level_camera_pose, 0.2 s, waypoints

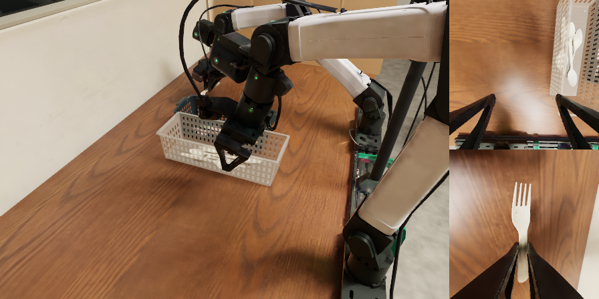R -60 484 1026, -30 95 0, -82 -25 51, 14. L 21 377 495, -27 96 11, 36 0 93, 90. Camera 540, 0 60 80, 100 0 0
R485621507470595500418475551014 L505594374473596511536500593090

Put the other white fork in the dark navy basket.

R484614507465594502420469551000 L505594374473596511536500593091
